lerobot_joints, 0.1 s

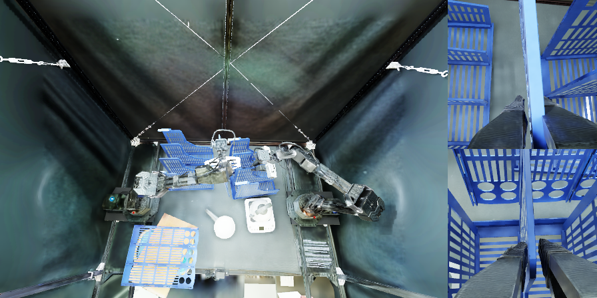R joints -43 -23 26 40 58 -63, 140 -139 272, -8 71 -69, 99 13 1, 6. L joints 4 26 -45 41 104 -83, 166 15 315, 64 4 -77, 13 -99 6, 3. Camera -185 17 1139, 44 -1 -90, 2 -100 2
{"right_j1.pos": -43.1, "right_j2.pos": -22.6, "right_j3.pos": 26.4, "right_j4.pos": 40.5, "right_j5.pos": 58.4, "right_j6.pos": -63.0, "right_grip.pos": 8, "left_j1.pos": 3.6, "left_j2.pos": 26.1, "left_j3.pos": -44.7, "left_j4.pos": 41.4, "left_j5.pos": 104.1, "left_j6.pos": -83.3, "left_grip.pos": 4}

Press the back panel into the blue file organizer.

{"right_j1.pos": -42.9, "right_j2.pos": -22.6, "right_j3.pos": 26.7, "right_j4.pos": 40.2, "right_j5.pos": 58.5, "right_j6.pos": -63.1, "right_grip.pos": 0, "left_j1.pos": 3.6, "left_j2.pos": 26.2, "left_j3.pos": -44.7, "left_j4.pos": 41.4, "left_j5.pos": 104.2, "left_j6.pos": -83.3, "left_grip.pos": 0}
